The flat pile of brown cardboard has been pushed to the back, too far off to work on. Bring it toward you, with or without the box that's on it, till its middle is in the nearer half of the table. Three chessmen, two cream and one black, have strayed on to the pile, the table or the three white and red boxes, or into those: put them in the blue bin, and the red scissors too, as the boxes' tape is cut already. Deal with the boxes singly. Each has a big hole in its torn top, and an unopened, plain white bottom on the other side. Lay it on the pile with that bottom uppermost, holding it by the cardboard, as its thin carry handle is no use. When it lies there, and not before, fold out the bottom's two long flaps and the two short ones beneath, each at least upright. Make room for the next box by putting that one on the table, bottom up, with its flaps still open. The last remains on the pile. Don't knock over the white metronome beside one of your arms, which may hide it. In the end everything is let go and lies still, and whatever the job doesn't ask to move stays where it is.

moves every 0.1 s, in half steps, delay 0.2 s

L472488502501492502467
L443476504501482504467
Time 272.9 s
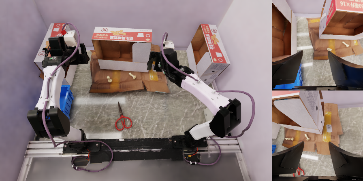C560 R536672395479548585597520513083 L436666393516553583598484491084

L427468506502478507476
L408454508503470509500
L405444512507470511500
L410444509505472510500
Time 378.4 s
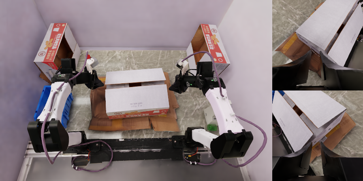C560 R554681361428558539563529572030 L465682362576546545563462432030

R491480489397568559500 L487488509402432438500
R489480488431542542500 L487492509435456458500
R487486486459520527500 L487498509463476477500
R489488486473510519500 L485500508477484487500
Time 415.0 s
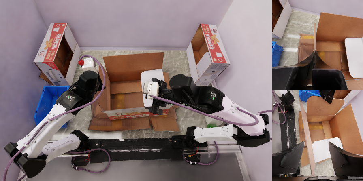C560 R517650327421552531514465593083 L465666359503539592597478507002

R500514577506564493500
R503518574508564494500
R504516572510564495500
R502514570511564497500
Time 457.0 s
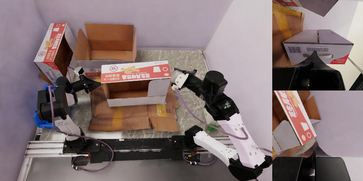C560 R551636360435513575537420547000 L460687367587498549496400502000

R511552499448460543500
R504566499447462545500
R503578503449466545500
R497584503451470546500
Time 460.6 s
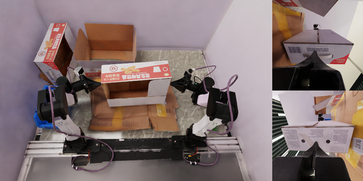C560 R555686370407500538496599490000 L460687367587498549496400502000

R509502505486504504500
R508504507489504503500
R505504504491502502500
R501504502
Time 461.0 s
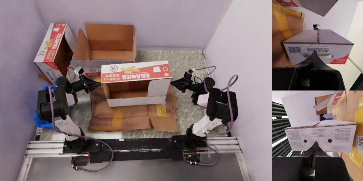C560 R556685370408500538493599485000 L460687367587498549496400502000

hold
hold
hold
R500496500
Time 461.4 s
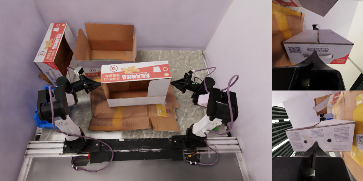C560 R556686371408500539492597479000 L460687367587498549496400502000

R500494500507500498500
R500494500507500498500
R500494500506500500500
R500496500
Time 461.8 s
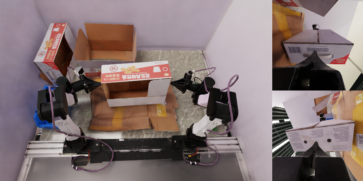C560 R556686371408501539492597479000 L460687367587498549496400502000

hold
hold
hold
hold
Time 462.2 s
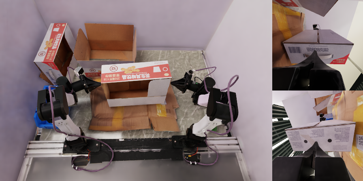C560 R556685370408500539493598483000 L460687367587498549496400502000

R499504502
R499506502
R500504500
hold
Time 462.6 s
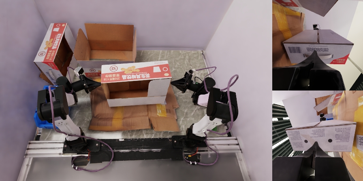C560 R556685370408499539492598483000 L460687367587498549496400502000

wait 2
R487504496 L513502498500498500500
R474506495500498500500 L522502496
R469508493 L529504494500496500500
R467508492 L529502494
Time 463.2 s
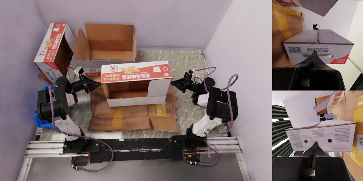C560 R556685370408500538492598482000 L461687367587498549496400502000

R474508495 L524500497
R478506496 L520498497504496501500
R479504494 L520498497
R479504492 L520498495
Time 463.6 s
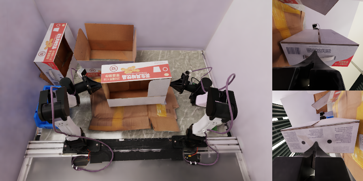C560 R552686369407500536492598480000 L465688366587498549496400503000

R479502492505504497500 L520498495
R485498494507504498500 L514498496
R488494497507504498500 L509498497
R491496495505502497500 L510498495
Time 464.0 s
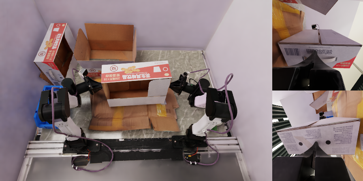C560 R550688368407500536492597478000 L467688365586498550496400503000

R489496495505500497500 L510498495
R489496495505500497500 L511498493
R491496495 L511498493
R491498495 L511498493
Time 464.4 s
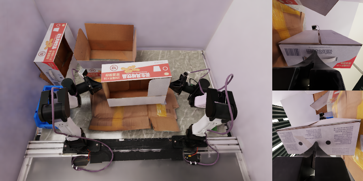C560 R550687368407500537492597479000 L466688366586498551496400503000

R492500493 L511498493
R492500493 L511498493
R492500491 L511500493
R492500491 L511500493
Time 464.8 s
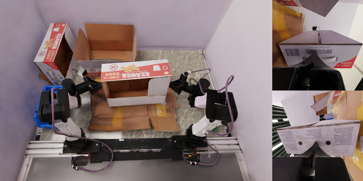C560 R550687369408500540492598481000 L466688366585498553496400502000

R493500489 L511500493
R493500489502494501500 L511500493
R493500489502494501500 L511500493
R491500489502494501500 L509500492
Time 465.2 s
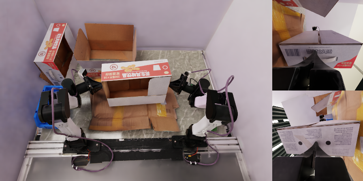C560 R550687369409500541492598481000 L466688366585498553496400502000

R491500489502494501500 L509500492
R489488486502492501500 L514486487
R486476483502492501500 L519474485
R486446483502492501500 L519446485
R486420483500490500500 L519422487498508499500
R484414483505488497500 L519418487501510502500
R485418487508486494500 L517418491507512506500
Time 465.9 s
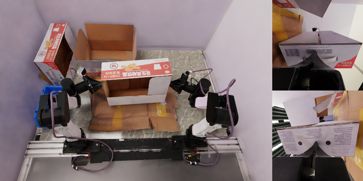C560 R550683369410500543491598483000 L467683366583497555497400500000

R483446487519486487500 L517440492516514511500
R484470485528488483500 L517458492524514518500
R484482483537488480500 L515468490533512522500
R484484483545488476500 L516468488540514526500
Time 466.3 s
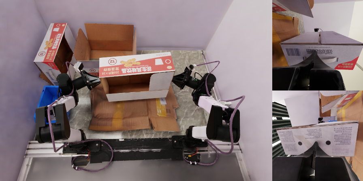C560 R550671369410499544495600491000 L467673365583497556501400492000

R482480482552486474500 L517464486546514526500
R482476482554486474500 L517464486548514527500
R483478480555486475500 L517468486548514527500
R483482480555486475500 L515468484548514529500
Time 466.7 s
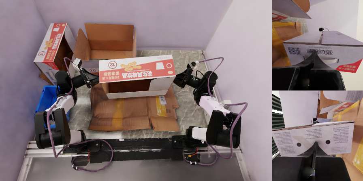C560 R550670369411501545507599510000 L467670365583497556513404475000

R483482480556488473500 L515466484550516529500
R482480482556488473500 L515468484550516529500
R482482482556488473500 L518474482550516527500
R484486485555488475500 L518478480548516527500
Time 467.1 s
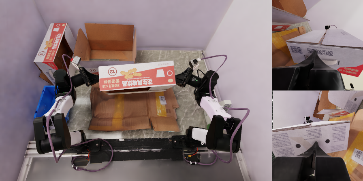C560 R550670368411502546519592534000 L467669364583497555527415454000

R486490485555488475500 L519480478546516526500
R484492483555488475500 L517482478546516526500
R485496481555488475500 L517486478546516526500
R483500480554488474500 L516490480546516526500
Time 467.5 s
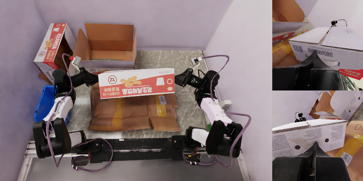C560 R550669368412502547532577555000 L467668363584496554538433436000

R485508481552488474500 L517498478545516526500
R485516481549488475500 L516502475543514525500
R485522479549488475500 L516510473541514525500
R485524479549488475500 L514518473541514525500
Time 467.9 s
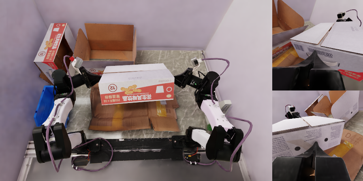C560 R550669368412502548541554573000 L467668362585495552545458422000

R485526481549488475500 L515528477539514524500
R486528483551488475500 L513536479539514524500
R487534488552490474500 L514540481541514525500
R487536488554490474500 L514540481543512525500
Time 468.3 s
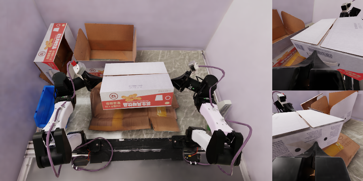C560 R550673367413503549547530583000 L467670361586495550549483414000

R488530490558490473500 L513536483546512526500
R486522492562488474500 L511532484548512527500
R486516492564488475500 L510532486549510525500
R485510494566486476500 L508530488549510525500
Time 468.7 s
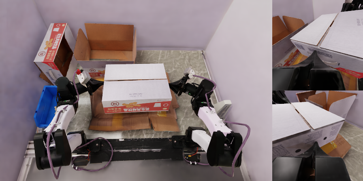C560 R550682366414505550550507586000 L468677359588496548548506413000

R487512494561486476500 L510534488545510524500
R487514494556486479500 L510532488542510521500
R487522494544486486500 L509542490529510515500
R486532492531486493500 L506552493516508509500
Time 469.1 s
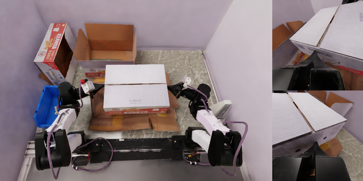C560 R549687366414505551549480585000 L468683359588497547545532417000

R486534492521486498500 L506558495505508504500
R487530494519488499500 L506558495504508501500
R506508502518486501500 L486540498502508499500
R525490507516486501500 L467522499502508499500
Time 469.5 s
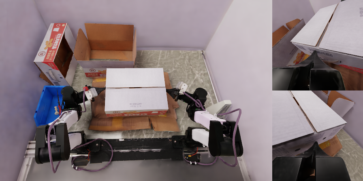C560 R549696366414506551547470583000 L468692358589498546543542420000

R530480503506488493530 L465502498493508504530
R532470499498492487530 L464490502485504510530
R515452492489494474526 L474476511473496519526
R507456483477498466500 L480474519464490525500
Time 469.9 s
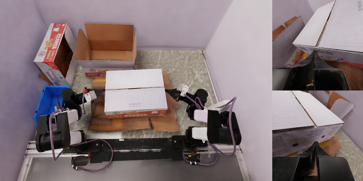C560 R551696367412504548544464583016 L466695358590498543540544420016

R503482476457502460500 L484496518448484526500
R501500469444506456500 L487508517439478530500
R503498463442508450500 L488506511438476534500
R506488458445510446500 L483504508439476538500
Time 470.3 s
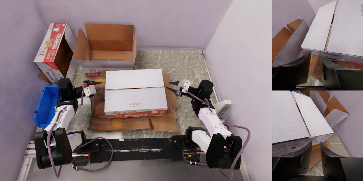C560 R551684367412512546536455582030 L465686362590508544535547419030

R511484455448512443500 L478508504441474537500
R515492455450514444500 L476512505439474536500
R522522467419534478500 L475522501413458504500
R527538481390558511500 L473526498391442472500
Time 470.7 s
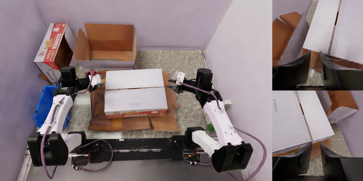C560 R548675363418538543527459587030 L467680364583531546533538414030

R528538491370580539500 L473528494372424446500
R520520497363592555500 L479520494363416428500
R510500501364598564500 L477506500362408422500
R503490503365600569500 L480496503364406418500
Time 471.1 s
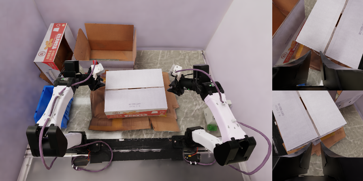C560 R551680359427557538545498589030 L467682363577545544551498414030

R498486501366600573500 L487488502363406414500
R494482505365598577500 L488484505363406412500
R493480504401572560500 L490482505399430431500
R493484504433546543500 L492482506433454453500
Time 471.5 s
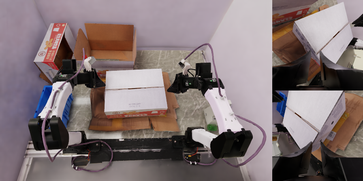C560 R553683358429560538571555544030 L466683363573549548567438460030

R493488502460524528500 L493486504461474470500
R495494503473514519500 L490490505475484480500
R499496504481508515500 L488494505482490484500
R499498504483506514500 L488494505485492487500
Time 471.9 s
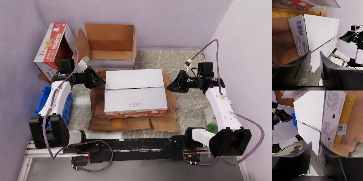C560 R552681357428559537566574510030 L467681363572549549558419496030

R501498504488504511500 L488496505488494490500
R501498502494502507500 L493492504495496494500
L497490503
L499490504
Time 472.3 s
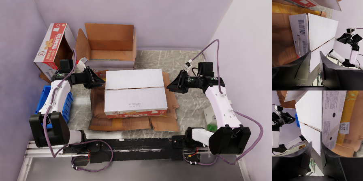C560 R552681358426558535562578502030 L466681364572549548554416505030

L499492504
L498496501
hold
hold
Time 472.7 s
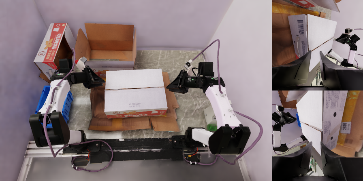C560 R551681358426557535561579501030 L465680364573548549553415505030

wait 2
L512494501500508515500
L524486503496516528500
L550480513491518537500
L570490518486518542500
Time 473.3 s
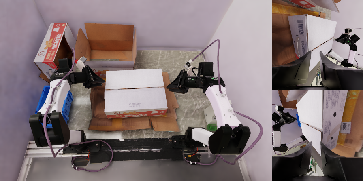C560 R551681358426557535561579501030 L465679364573549548554416504030

L575508516479512544500
L575522516479504537520
L573530513481496530520
L552532509486492521515
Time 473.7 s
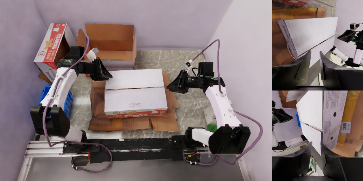C560 R552681358426557535561579501030 L477672368570560538566425496033

L552534509489490516500
L556532516495488511500
L545526517497490510500
L536534519500492506500
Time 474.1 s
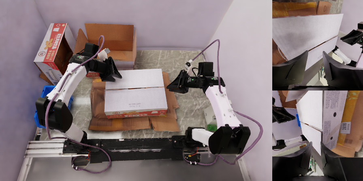C560 R552681358426557535561579502030 L487676367565569532572431500050

L517544522503490505500
L508554523503490505500
L506566516500492506500
L505558512500494506500
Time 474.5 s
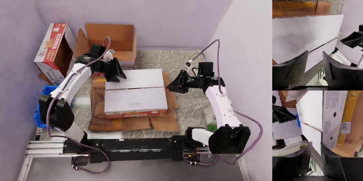C560 R552681358426557535561579502030 L492678368564569533573432501050

R494506498502500499500 L505544512500494506500
R491510495505500497500 L503534509500494506500
R488514492507500496500 L504530507498494506500
R486516492507500498500 L503530505498496506500
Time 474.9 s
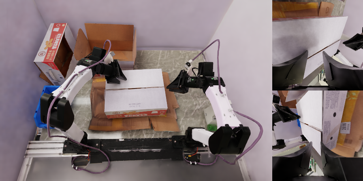C560 R552681358426557535562579502030 L493683369564569534573432501050

R483514493507500498500 L503532503498496506500
R482514499 L501532502496496505500
R481516501 L502528501496496505500
R485512502 L501524498496498505500
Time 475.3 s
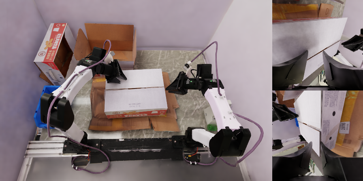C560 R551683356427558536564577503030 L493683370564569535573432501050

R489504503 L499524496496498507500
R493498504 L497522495494500507500
R493498502 L496522493494500507500
R492500500 L494522492492500506500
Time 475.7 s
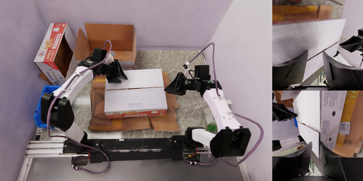C560 R550685357428559536564577503030 L494683371564568537572431501050

R492500500 L494522492492500506500
R494500498 L494520492494500507500
L494522492494500507500
L494522492492500506500
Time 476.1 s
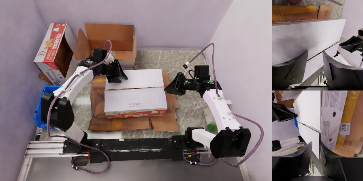C560 R549685357427558537564577504030 L494683371564568537572431501050

L494520492492500506500
L494522492492500506500
L492522491492500506500
L492522491492500506500
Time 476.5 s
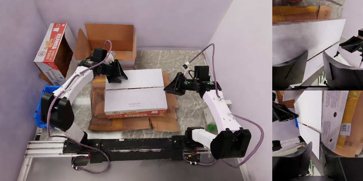C560 R549685357427557538563577504030 L494683371564567537572431501050

L492522491492500506500
R499500498 L492522491492500506500
R498498499 L492522491492500506500
L492522491492500506500
L492522491492500506500
R496504501 L492522491492500506500
R490510499 L492522491492500506500
R487516500 L492522491492500506500
R487518502 L492522491492500506500
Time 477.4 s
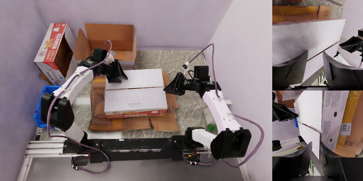C560 R548685357427558537563577504030 L494683371564567537572431501050

R492508506 L492522491492500506500
R492508506 L492522491492500506500
R490502505 L492522491492500506500
R486498504 L492522491492500506500
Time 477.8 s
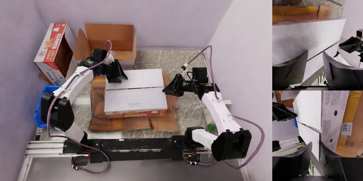C560 R547686356428558538564577504030 L494683371564567537572431501050

R482492503 L492520491492500506500
R480486505 L492522491492500506500
R478478504 L492520491492500506500
R476468503498496506500 L492522491492500506500
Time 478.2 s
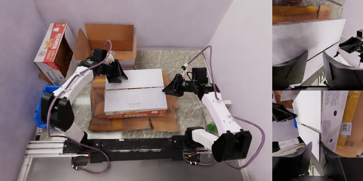C560 R547686356429559539565576503030 L494683371564567537572431501050

R475460501498494506500 L492522491492500506500
R475454501500494508500 L493522489492500506500
R484462504500496506500 L493522489492500506500
R489470501498498506500 L492522491492500506500
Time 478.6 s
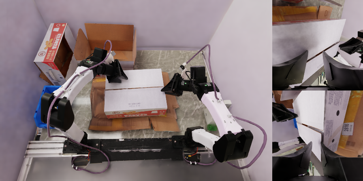C560 R545685356429559538565575504031 L494683371564567537572431501050

R491478502498498506500 L493522489492500506500
R492480500498498506500 L493522489492500506500
R492480500498496506500 L493522489492500506500
R492480500498496506500 L492522491492500506500
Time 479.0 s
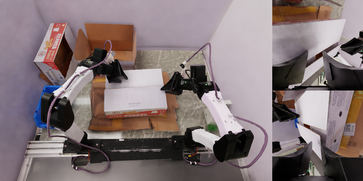C560 R544683356429559539565576504031 L494683371564567537572431501050

R492482500 L492522491492500506500
R494486500 L493522489492500506500
R495492496 L493522489492500506500
R495496496 L492522491492500506500
